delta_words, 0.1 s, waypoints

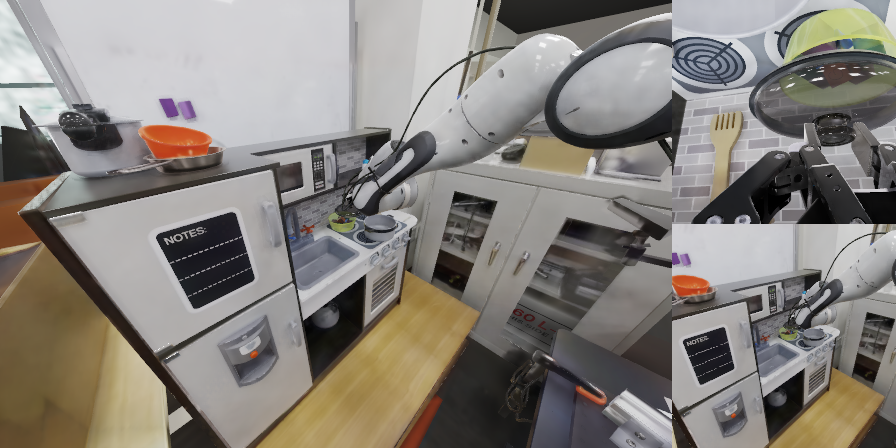R 43 339 777, -36 70 62, -86 0 -50, 31. Camera 459, -2 48 87, 100 4 0

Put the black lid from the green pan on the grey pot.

R right 50 up 10 near 30 tipnear 2 cw 2 close 31
